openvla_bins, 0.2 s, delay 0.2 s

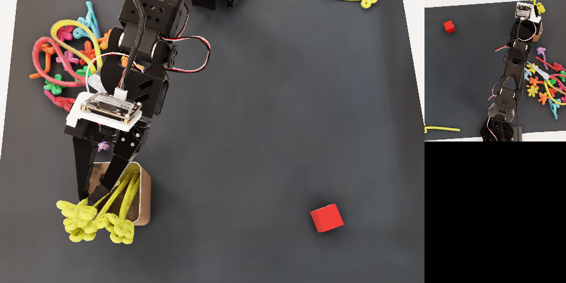R -113 56 389, -31 95 8, -95 -31 -2, 3. Camera 561, 0 -24 -97

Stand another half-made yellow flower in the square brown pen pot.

128 129 138 129 127 128 2
